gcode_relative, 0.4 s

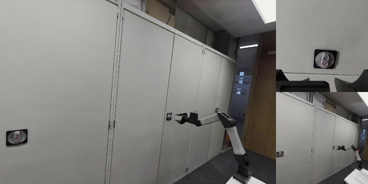R 613 28 257, 100 3 -4, -4 -10 -99, 62. Camera -200 1147 619, 82 -56 -8, -56 -82 10

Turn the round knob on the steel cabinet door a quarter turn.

G91 G1 X9.7 Y1.3 Z0.0 A3.0 B-1.1 C-1.0 S62.3
